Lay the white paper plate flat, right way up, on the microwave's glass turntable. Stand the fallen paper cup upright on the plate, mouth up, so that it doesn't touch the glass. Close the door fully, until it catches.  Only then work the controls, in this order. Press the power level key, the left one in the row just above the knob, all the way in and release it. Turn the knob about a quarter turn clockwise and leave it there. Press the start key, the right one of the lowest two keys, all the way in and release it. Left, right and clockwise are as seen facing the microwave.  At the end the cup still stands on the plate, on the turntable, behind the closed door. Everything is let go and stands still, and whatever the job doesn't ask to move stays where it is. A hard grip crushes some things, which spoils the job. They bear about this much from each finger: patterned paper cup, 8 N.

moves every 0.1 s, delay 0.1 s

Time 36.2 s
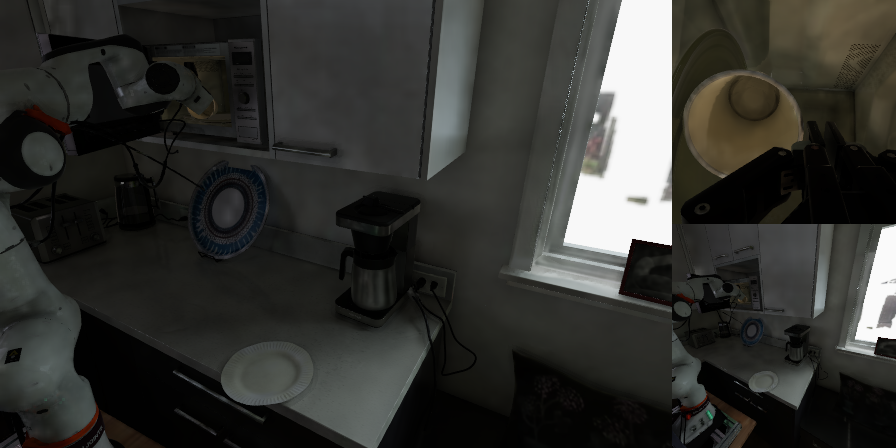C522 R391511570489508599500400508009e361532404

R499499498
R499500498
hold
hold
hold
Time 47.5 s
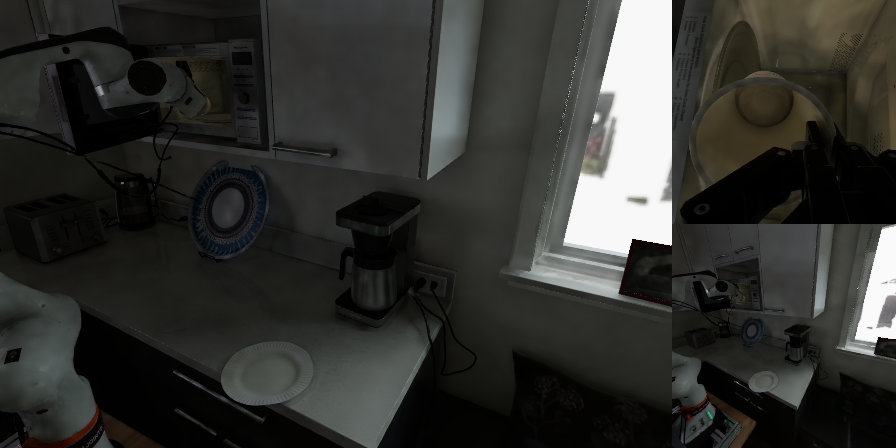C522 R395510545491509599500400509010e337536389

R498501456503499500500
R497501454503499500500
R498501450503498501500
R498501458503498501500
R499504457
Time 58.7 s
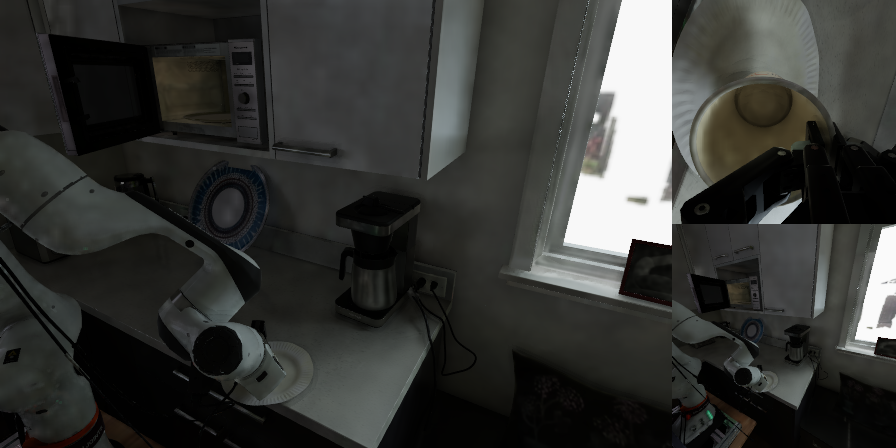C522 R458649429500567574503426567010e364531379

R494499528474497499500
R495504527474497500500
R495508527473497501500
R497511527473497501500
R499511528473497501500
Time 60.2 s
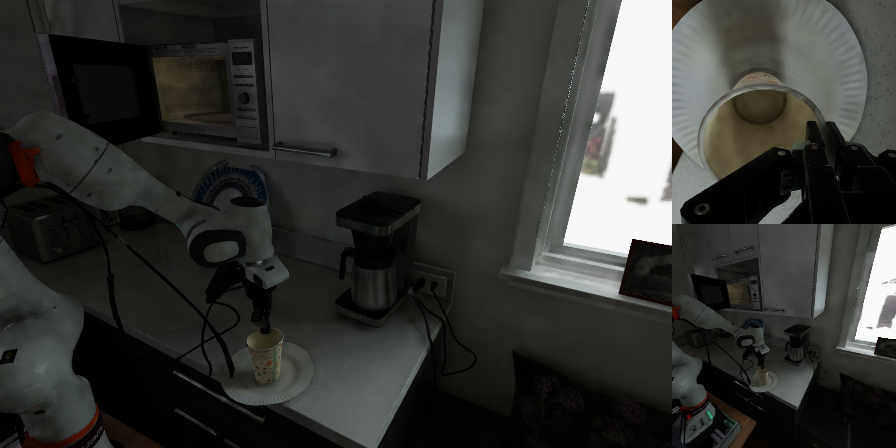C522 R456651449503600508504492600010e362531392

R503509502496496505519
R502509503496496505507
R502509504497497505500
R501509504498498504500
R501508502499499503500
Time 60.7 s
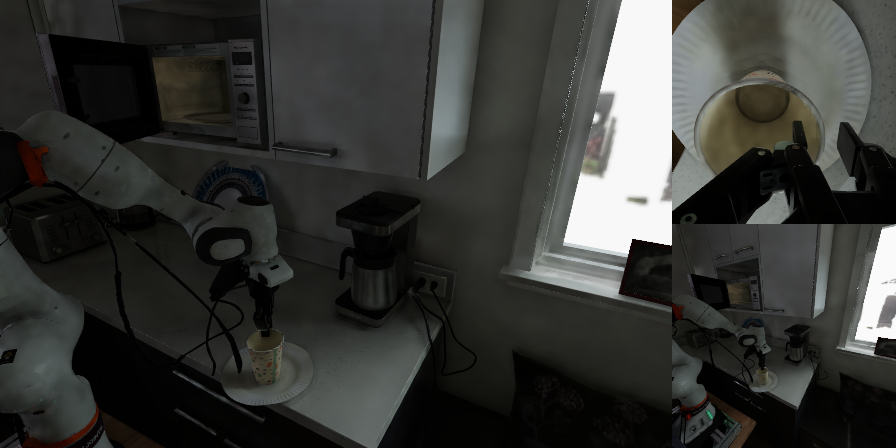C522 R456651449500600505502495600030e365530393

R499506501
R499502499
R498498498
R498497498
R498490498
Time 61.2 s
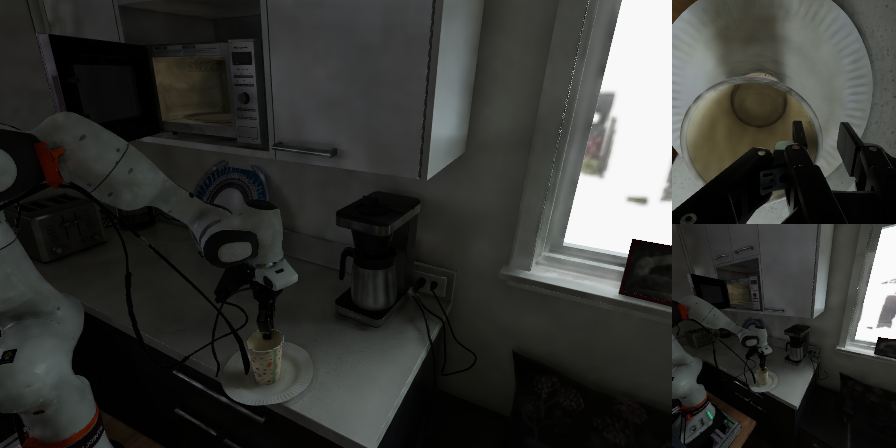C522 R457654450497600504502496600030e369531395

R498483498
R498466496
R498450493502500498500
R499453479509500498500
R498462465515499498500
R496476461518499499500
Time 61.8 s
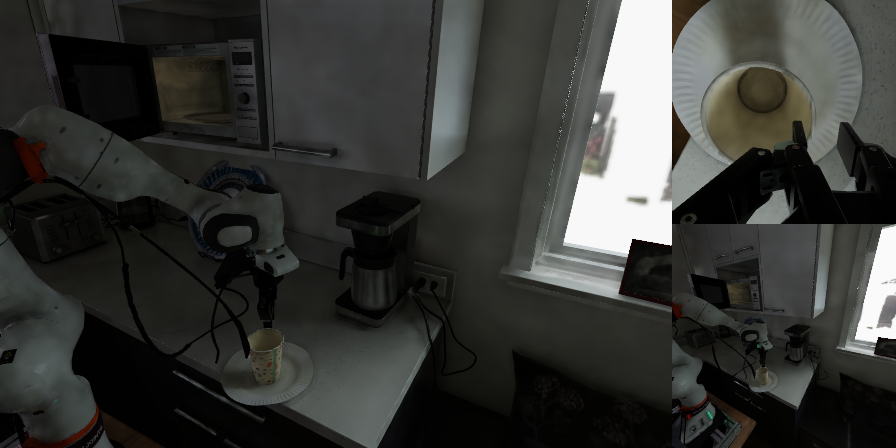C522 R458645449497600504502496600030e365530393

R493489456521498499500
R490496456523498499500
R489498462522498499500
R491499461523499498500
R492500462524499498500
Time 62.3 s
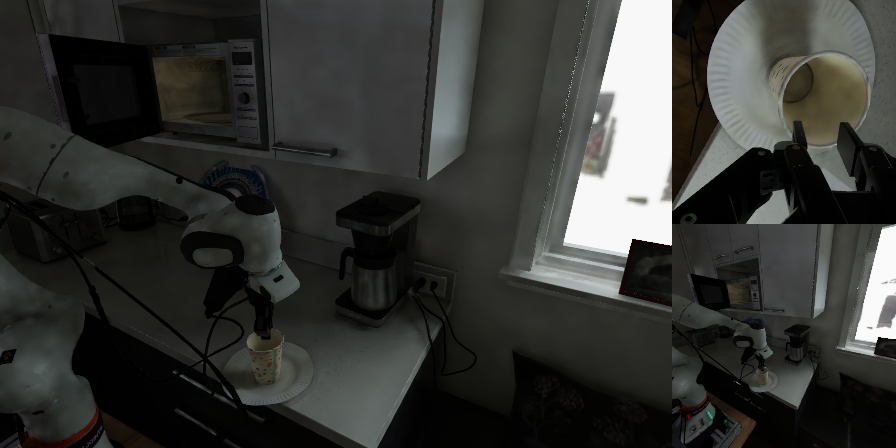C522 R460640431496596526501474596030e356531384

R491501467522499498500
R492506468523499498530
R492511469524499498530
R493513473523499498529
R495521474522499498516
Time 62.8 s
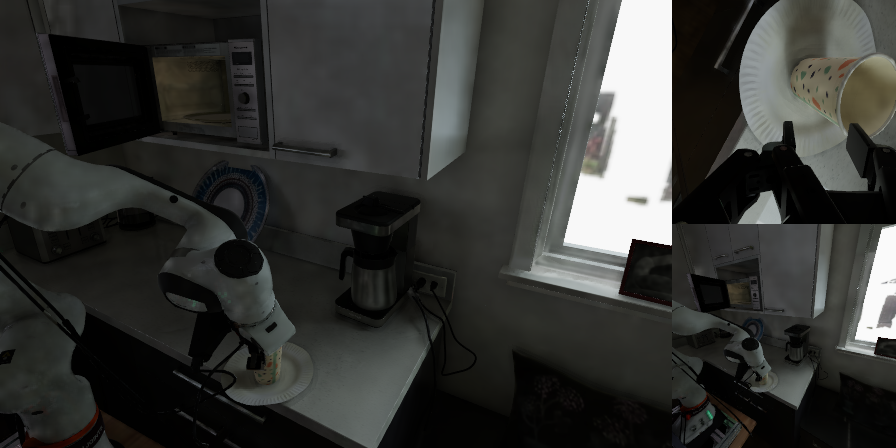C522 R459642415496588548499452588049e355532379

R499529475521499498500
R501535477519499499500
R502532483515499499500
R505530486512499500500
R508524490511499499500
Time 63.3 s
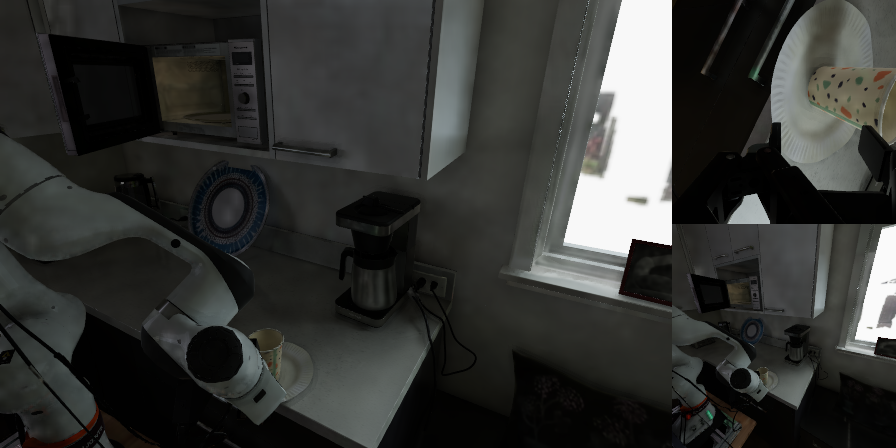C522 R457651404495575566497434575059e363531376

R509521492511499499500
R509519492510500498500
R509517493508500498500
R508514495507501498500
R508511497506501498500
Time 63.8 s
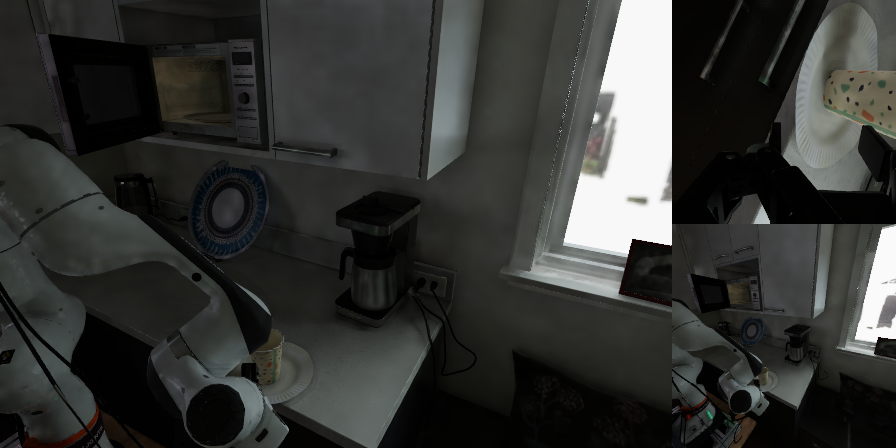C522 R457658399493569572497427569059e376531379

R507510498506501498500
R507509498506501497500
R507510497506502497500
R507509497505502497500
R507507498505502497500
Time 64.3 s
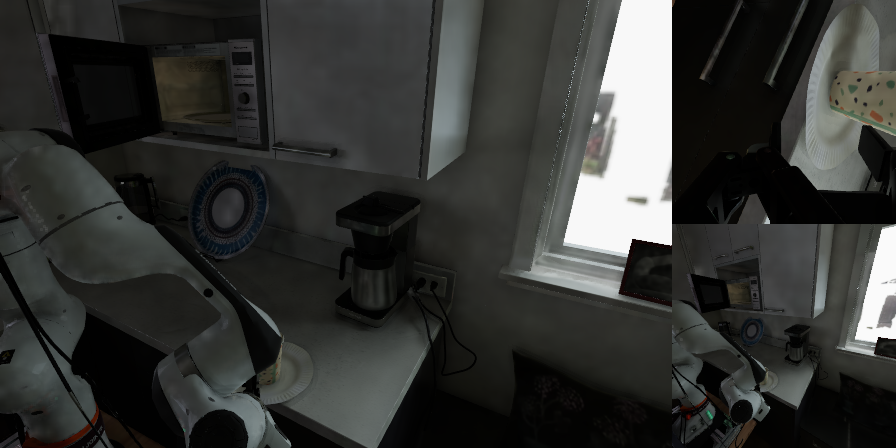C522 R458661398492566575496425566059e383532380

R507505500504502497500
R507503501503502497500
R506502501503502497500
R506501502503502497500
R504501501503502498500
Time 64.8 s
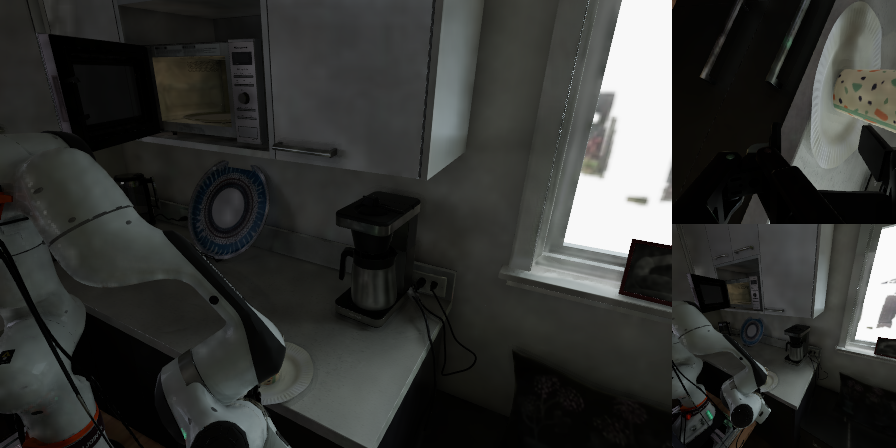C522 R459662397493565576496424564059e386533381

R502502500
hold
hold
hold
R501499502
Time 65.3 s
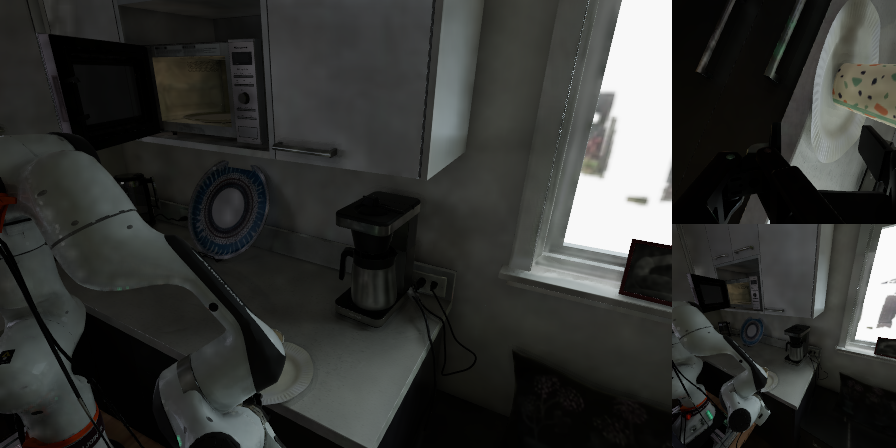C522 R459662397495563578496422563059e387533381

R500499502
hold
hold
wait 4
R500505502503501500500
R500510505506501501500
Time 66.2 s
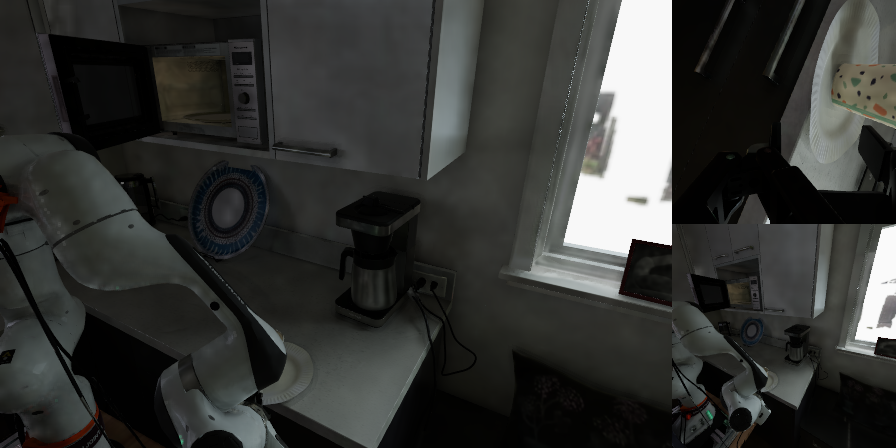C522 R459662398495563578495422563059e388533381

R499523510513500501500
R498535512518499502500
R498541514518498502500
R498543513516498503500
R499534518511498502500
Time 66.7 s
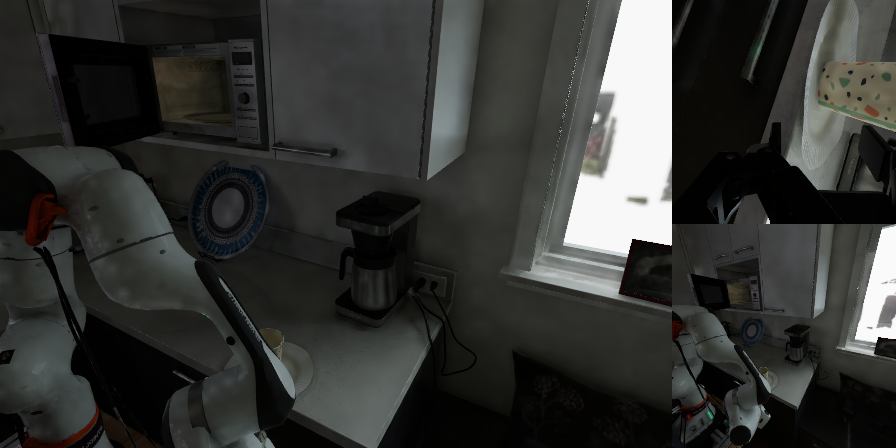C522 R459666403497549587496413549059e400537385

R499522523507498501500
R500509526504499500500
R499498528
R499490526
R497487525
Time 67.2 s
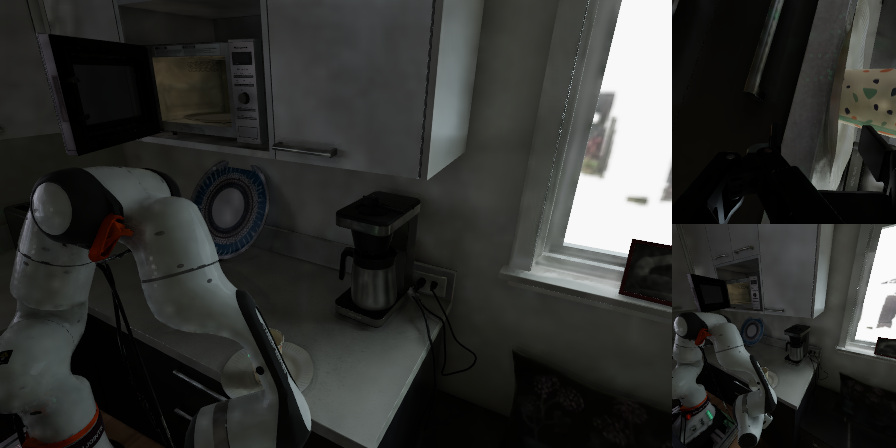C522 R459676412494540591498409540059e415545389

R495486521
R494484517
R493486512
R493488508
R493491506
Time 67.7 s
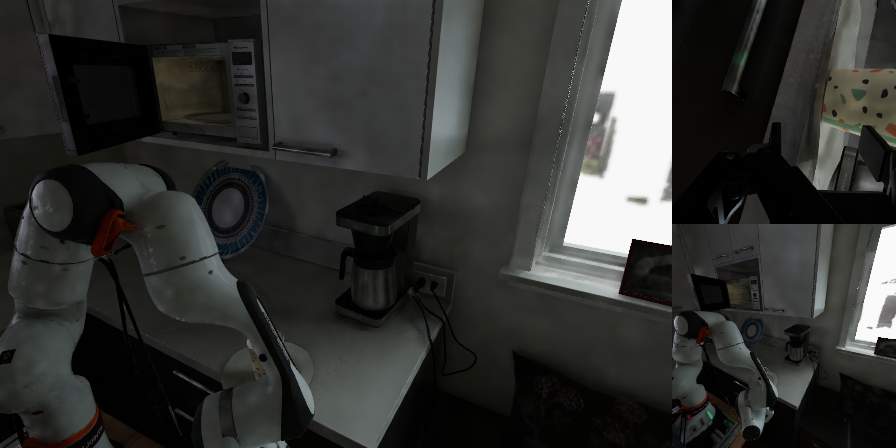C522 R460674417493540592495408539059e413544391

R493493505
R493494505499502502460
R495493505500502501460
R497493504500501500460
R500494501500501499460
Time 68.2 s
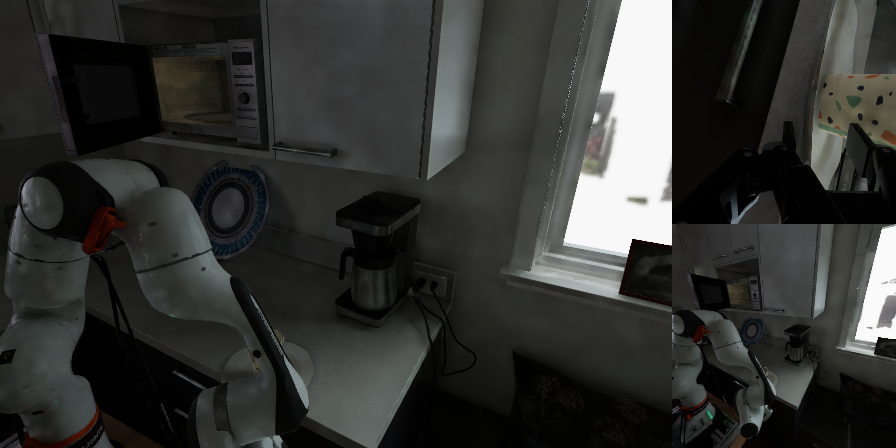C522 R458673418493540591497408540043e411543390

R501496499500501499472
R501498498500500500482
R501501498
R501502498
R500503498
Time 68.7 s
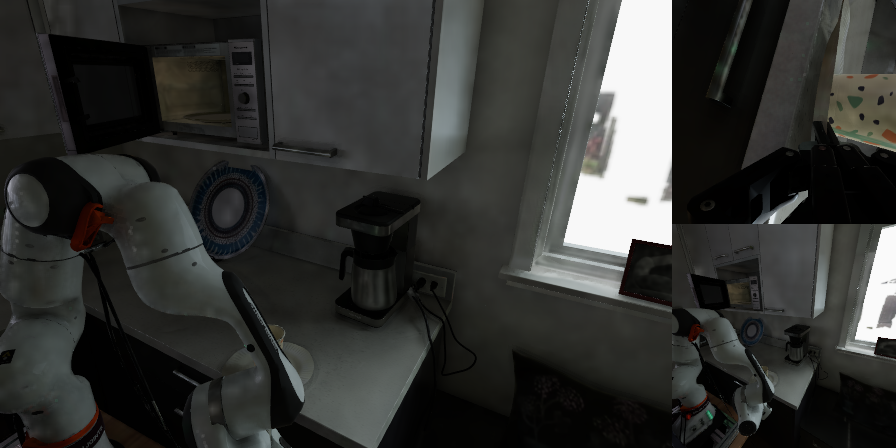C522 R458671419495540591497408540001e408541389

R500503498
R500503498
R500503498
R500503498
R500503498
R500498499503499501498
R500492499506499501498
R500484499510499501498
R500478499511499501498
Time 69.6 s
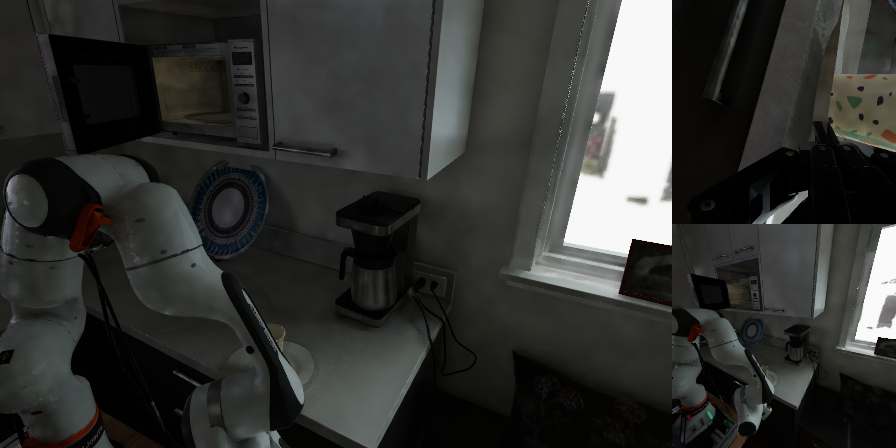C522 R458670419495539592498408539001e408541389

R500476499509498500498
R500477499506498500498
R499482500503498500498
R498486500
R497488501
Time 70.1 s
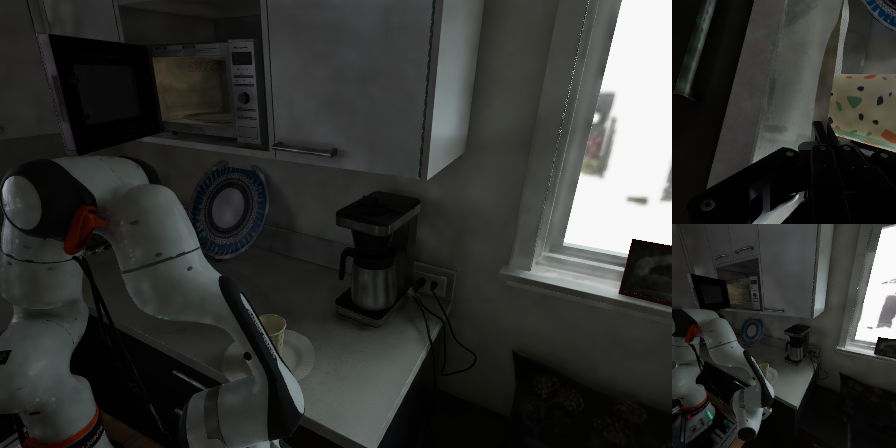C522 R459665418495531595499405531001e408541387

R497488501
R497488501
R497488501
R498489500
R499492500
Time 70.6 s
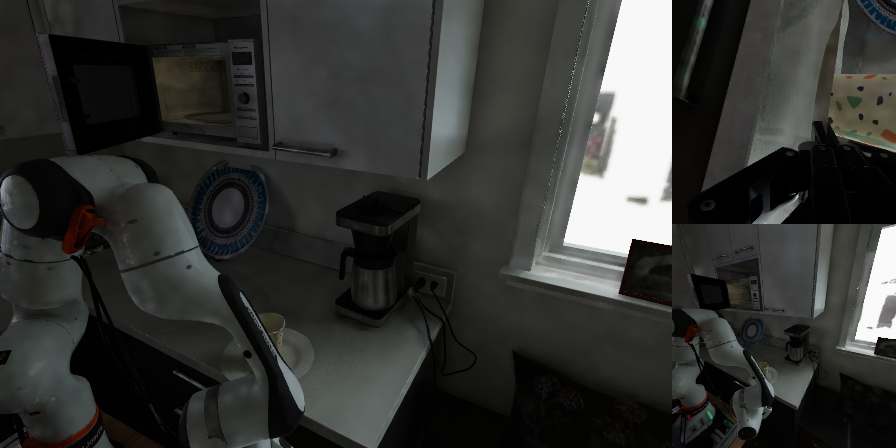C522 R458663419494530595498405530001e407541387

R499495500
hold
R498502501
R498503502
R498503502
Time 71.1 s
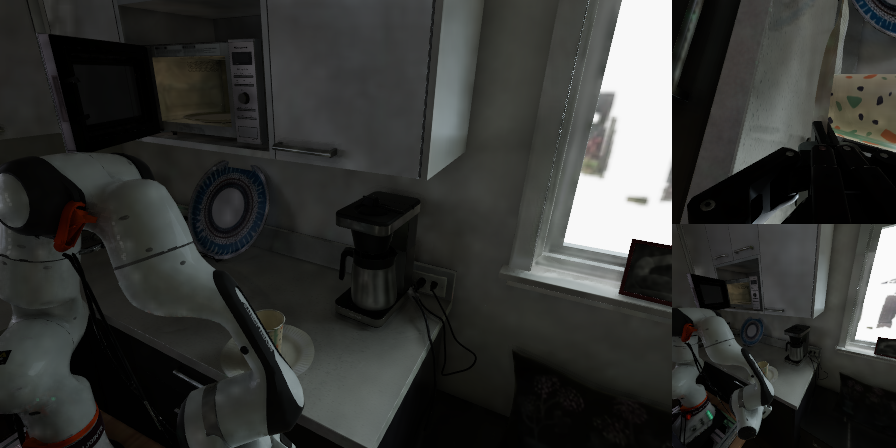C522 R459661418494529595498404529001e406540386

R498503502
R498503501
R499502501
R500502500
R501502500
R501502499
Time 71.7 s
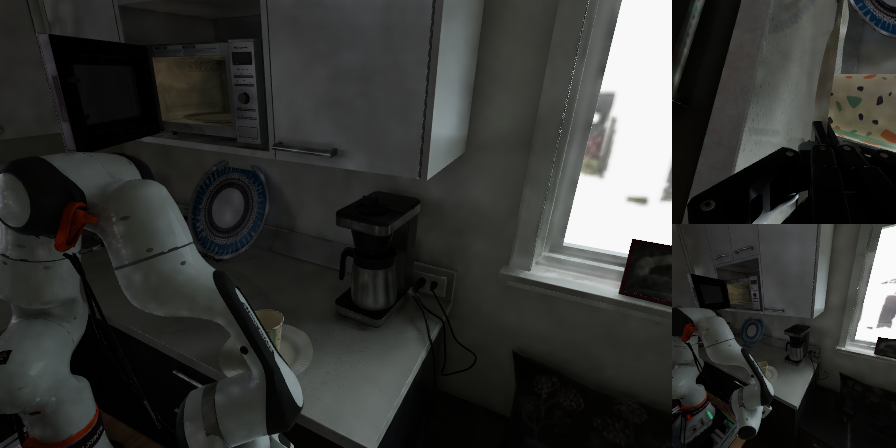C522 R458661419494529595498404529001e406540387

R501502499
R501502500
R501502500
R501502500
R501502500
R501502500
R502498504
R502494507500499500498
R504485517
R506475525500498500498
R509460537500498500498
R512449547500498500498
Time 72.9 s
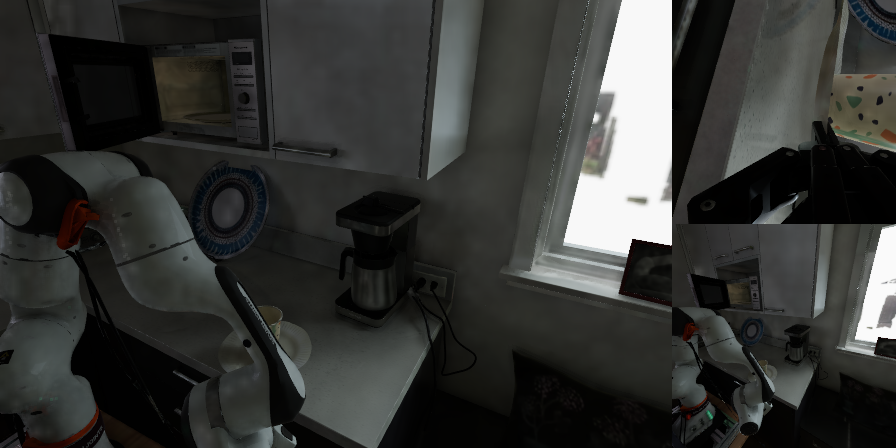C522 R457659422491529595498404529001e404539387

R514439555500498499498
R513434558500499499498
R507431557500499499498
R502429554500499499498
R493427547500499500498
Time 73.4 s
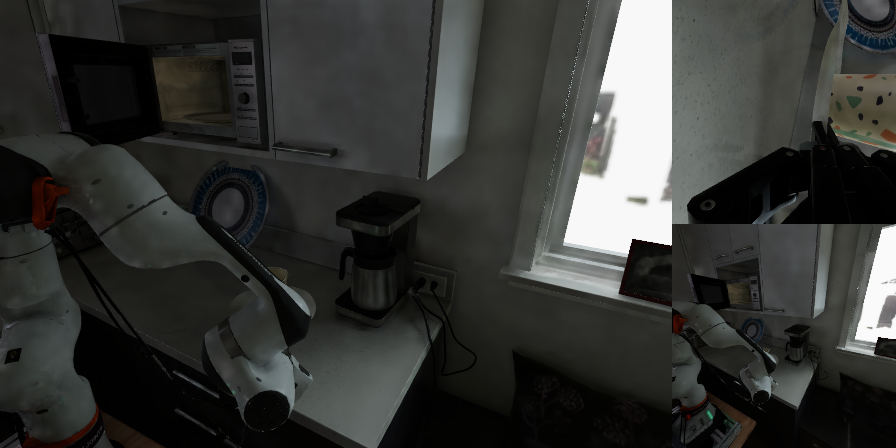C522 R461640441484530594495405529001e389533387

R486426542500499500498
R476425533501499500498
R467426527500499499498
R457429517500499499498
R450431510499499499498
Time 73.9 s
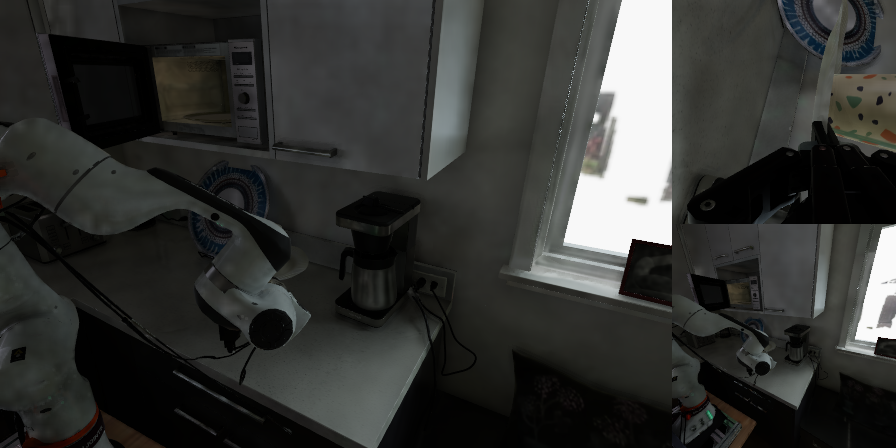C522 R456615456480528594494404527001e369531380

R445434504498499499498
R443435501498499499498
R443436500497499499498
R443437501497499498498
R444437502497499498498
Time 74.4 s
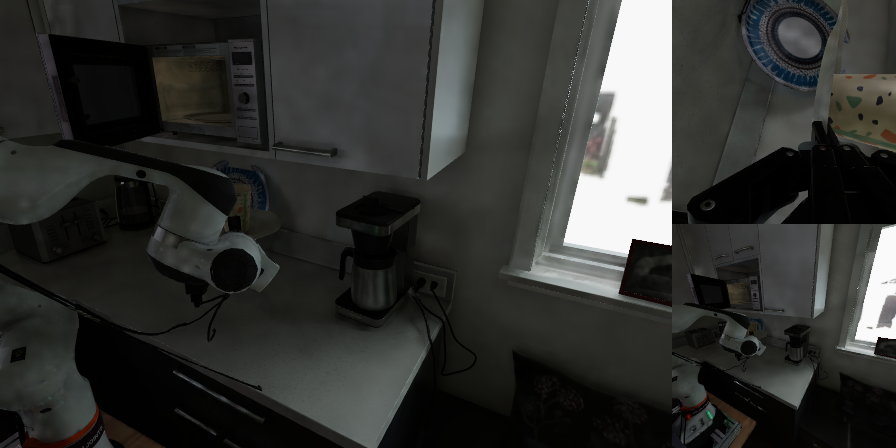C522 R438590460476527593494404526001e344536369

R445438504497499499498
R448439506497500499498
R450439509497501499498
R454436513497501499498
R457431517
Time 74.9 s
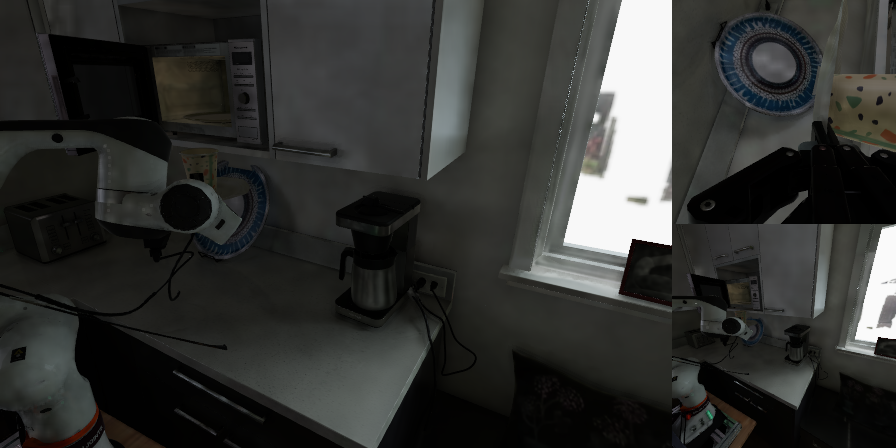C522 R419568464473528592492404527001e325547362

R459428522
R461427525
R461427527500502500498
R461427528
R463432535
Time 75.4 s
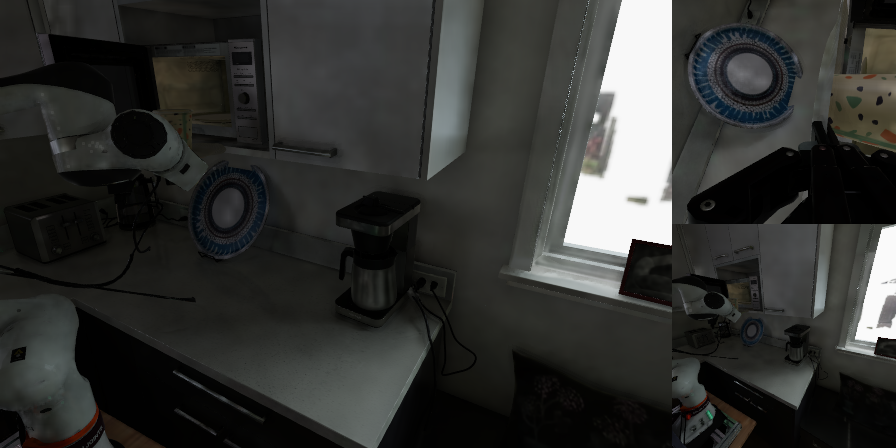C522 R405544471474529592491404528001e316554361

R466437541500503501498
R475452547500504501498
R482465552500504501498
R491477544
R498485546
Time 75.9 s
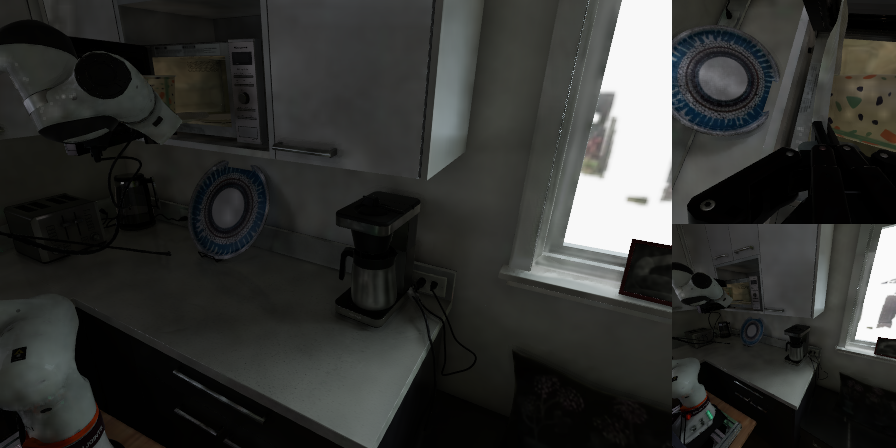C522 R394527482477529593491404528001e315555363

R503488545500502502498
R505490546500502502498
R505491537
R504491533
R504490529500502503498
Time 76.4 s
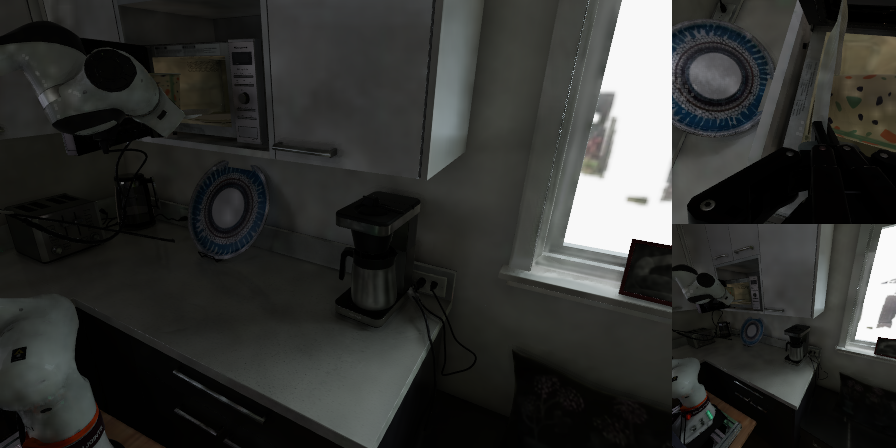C522 R392526494479530593491405529001e316551367

R504490528501502502498
R504490527
R504491525
R504491522
R505491521
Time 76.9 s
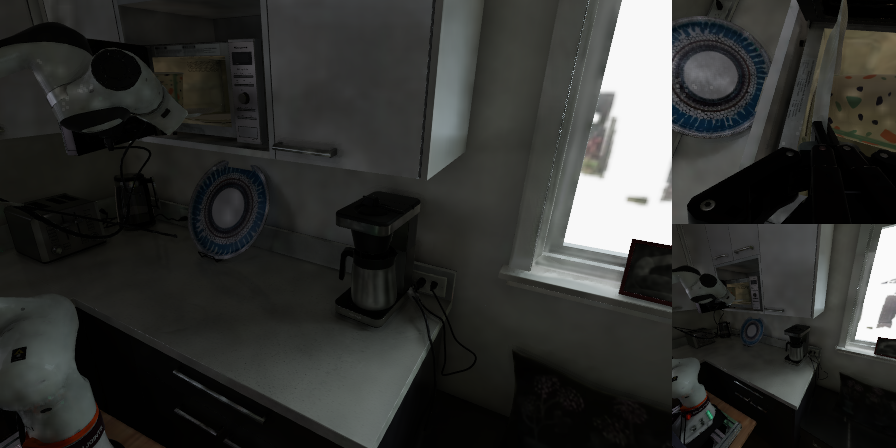C522 R392525501480530593491405529001e318549369

R505491521
R505492522500502502498
R505492520
R505492517
R505492514
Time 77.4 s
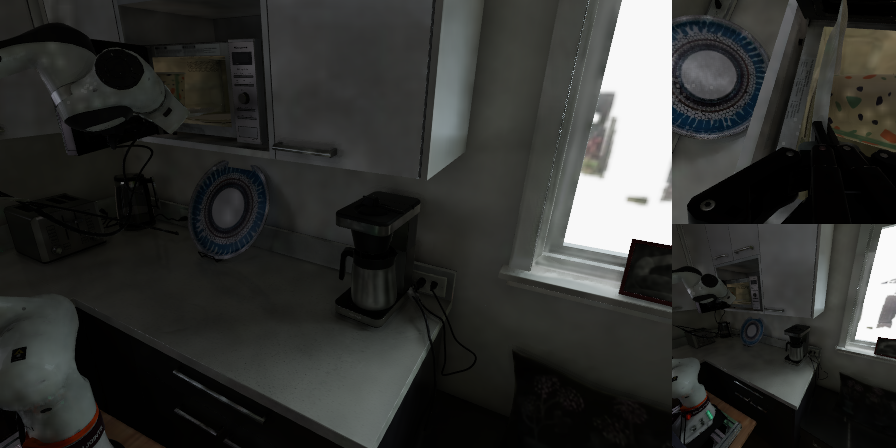C522 R391525504480530593492405529001e319548371

R506491513
R506492512
R506493511
R505496508
R503498504
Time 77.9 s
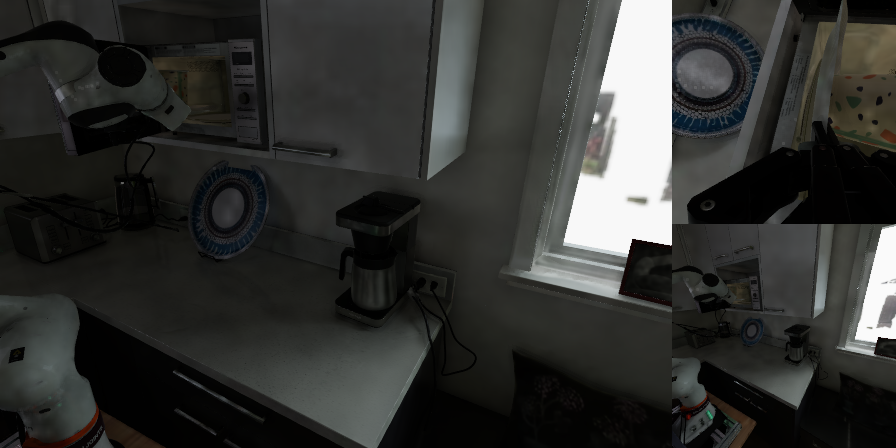C522 R393524506481530594493405529001e320547373

R500499501
R498500499
R497500498
R497500498
R497501498
R497501498
R497501498
R497501498
R497501498
R497501498
R497501498
R497501498
R498501497
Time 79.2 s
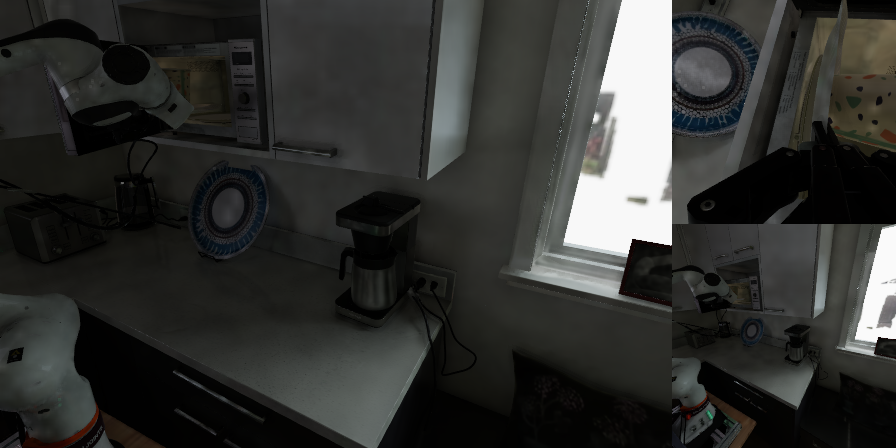C522 R393523508481530594494404529001e320546374

R499501497
R500501497
R500502498
R501502498
R501502498
R501502498
R501501498
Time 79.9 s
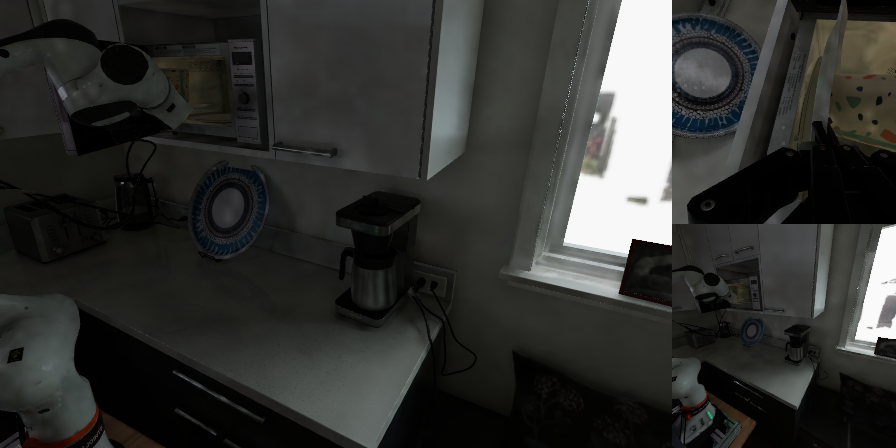C522 R393523507481530594494404529001e320547374

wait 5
R500500505
R500500510500501500498
R501500522500502500498
R502500534500504500498
R504500547500506500498
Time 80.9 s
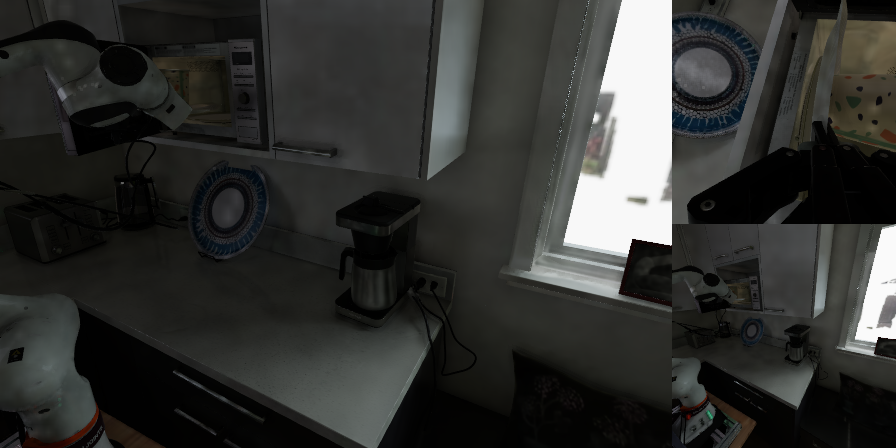C522 R392523508481529594494404529001e320547374

R506499556500506500498
R509496549500504501498
R513493551500504501498
R516490553500505502498
R516489547501504502498
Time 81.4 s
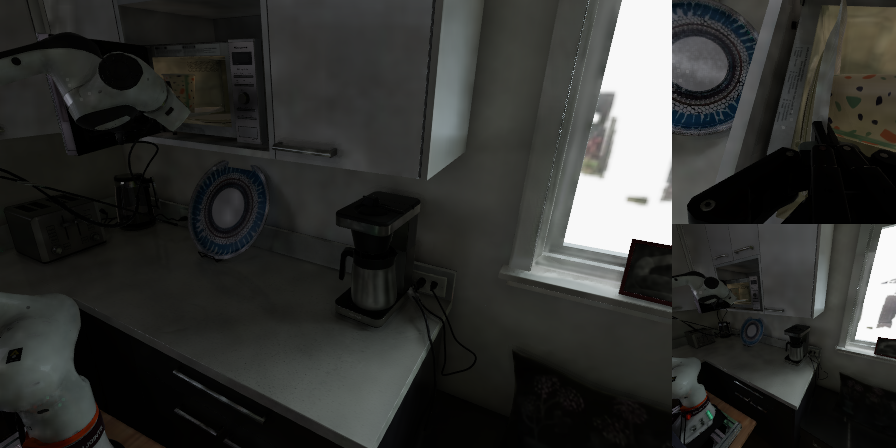C522 R390526520487530595495405530001e320546378

R516490551501503501498
R518490554501503501498
R517490544501502501498
R519489547501502502498
R522489548501502502498
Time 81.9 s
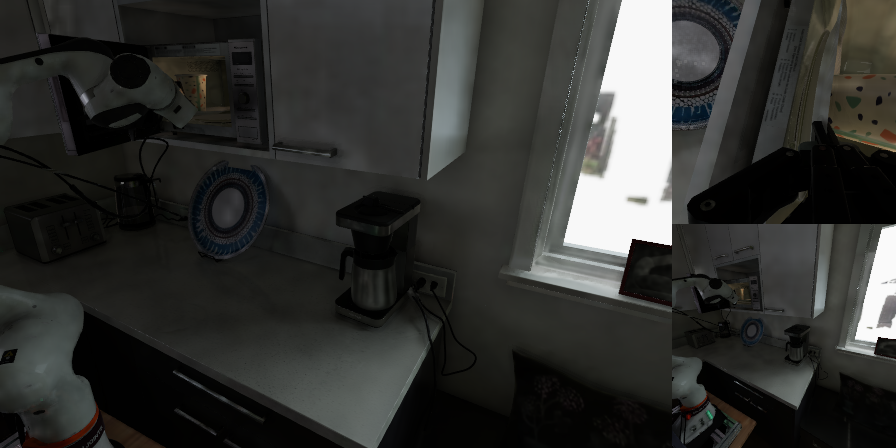C522 R393527535493531595496405531001e326542387

R525489553501503502498
R527490557501503501498
R529490558
R530489557500502501498
R529487553
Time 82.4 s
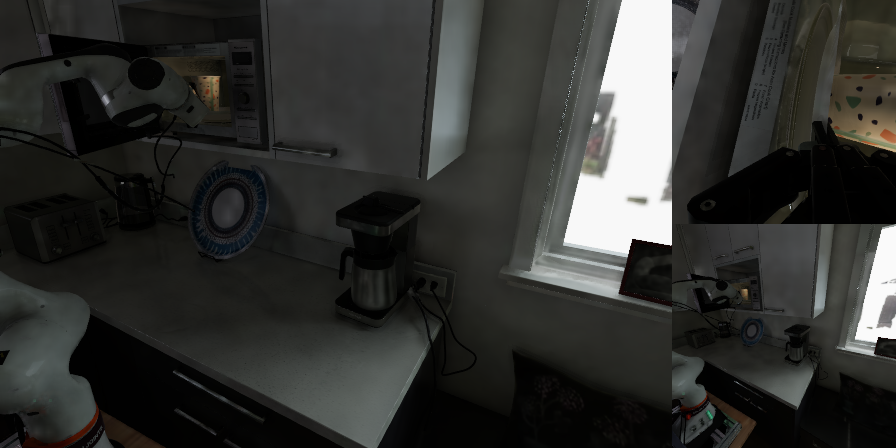C522 R398528549497531595498405530001e332539396

R527484548501501502498
R523485538500501502498
R520486528499500502498
R515488518496500501498
R512489511495499501498
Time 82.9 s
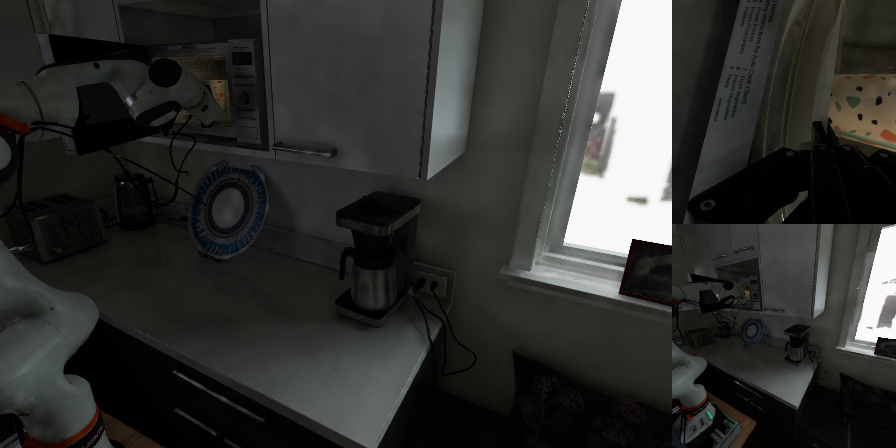C522 R404530564500535594499406535001e345536407

R510490507494499501498
R509492504494499501498
R509495503492498501514
R509497502491498501513
R509499502488498501522
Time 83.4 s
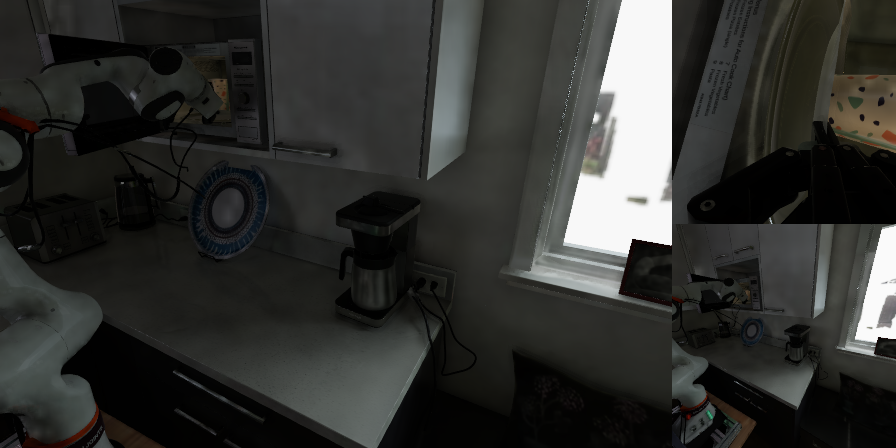C522 R404529565501540592499408540001e347536409

R510495501488499501511
R510489499489499501509
R510492495489499501500
R510490488492498501500
R510488482495498501500
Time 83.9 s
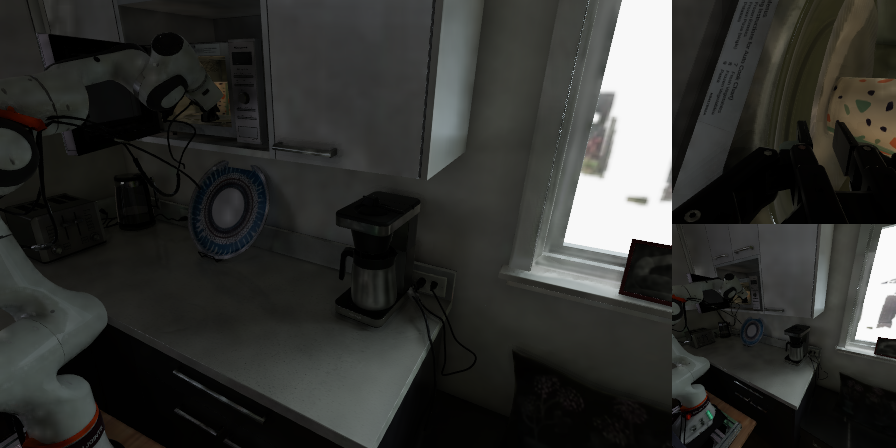C522 R404531566501553585499415553023e349537413

R510485478
R510483475
R508481472
R507483471
R506481464
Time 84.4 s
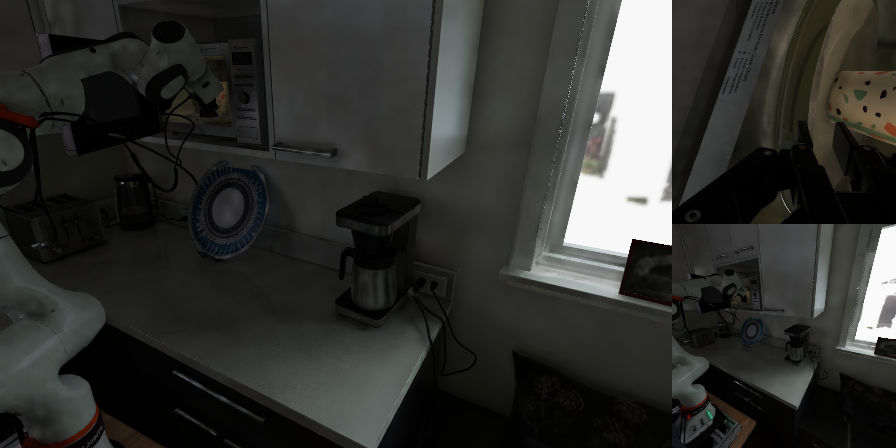C522 R405528560499556583500417556023e349536411

R506478458
R505479461
R500479459501500497500
R496481458
R494482457
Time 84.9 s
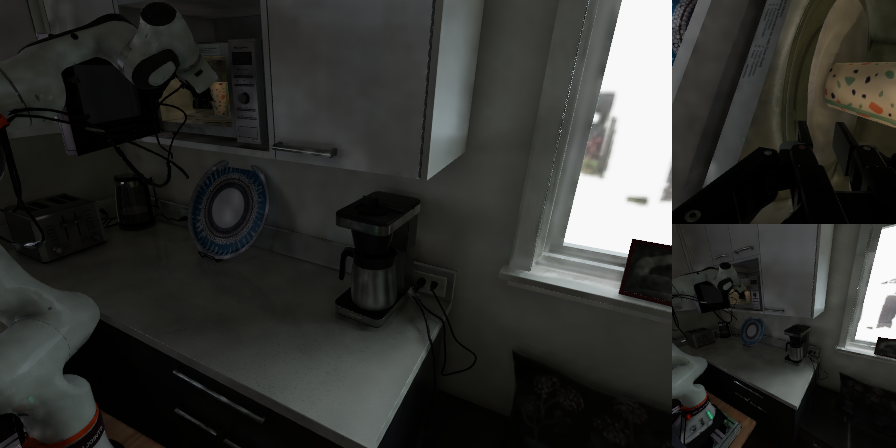C522 R405521546498557582501418557023e344536404

R491483455500499497500
R489483454499498497500
R488485455499498498500
R491489465
R493492470
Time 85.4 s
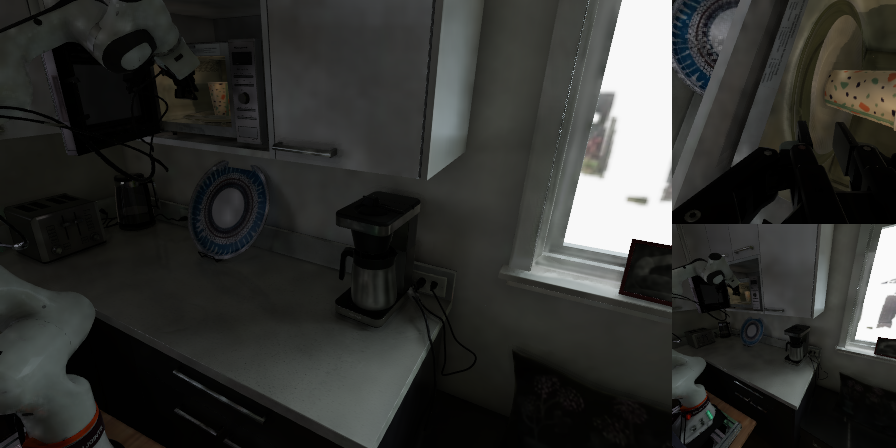C522 R400514530499558581500419558023e336537398

R495495474500498499500
R496496477
R497496479500497499500
R498497482
R499498486
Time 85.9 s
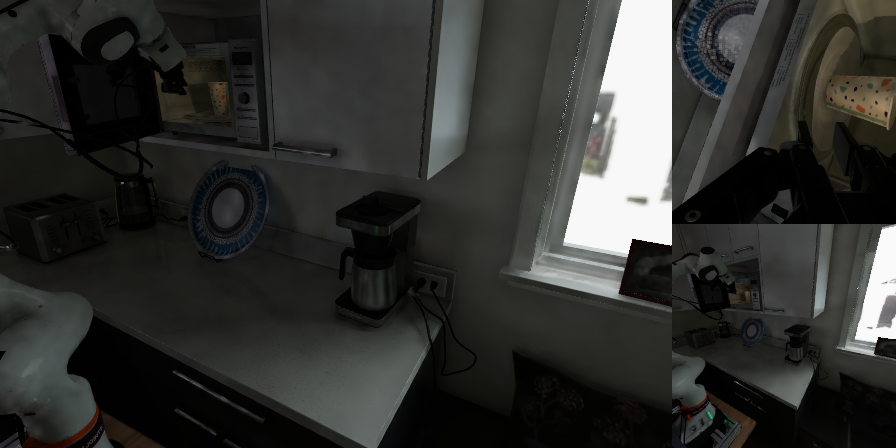C522 R396510522498558581500419558023e331539394

R499499488
R500500489
R500500489499498499500
R500500489
R501500491
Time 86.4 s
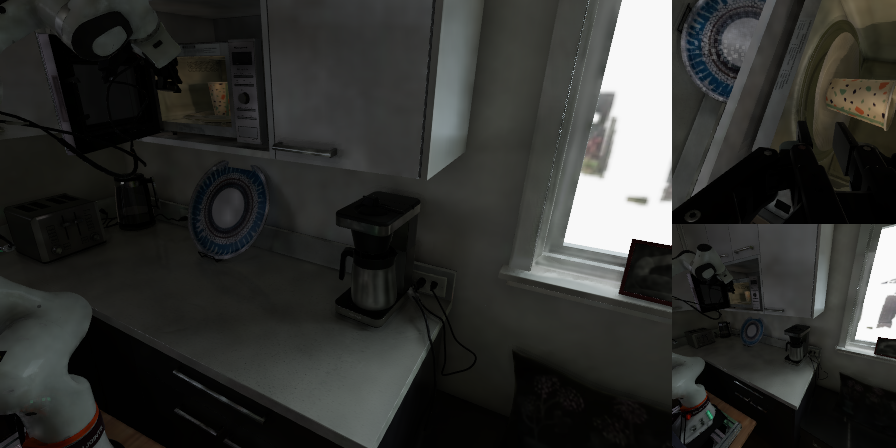C522 R395509518498559581499419559023e330539393

R502500493
R503501496
R503502497
R504502498
R504503498
R504502498
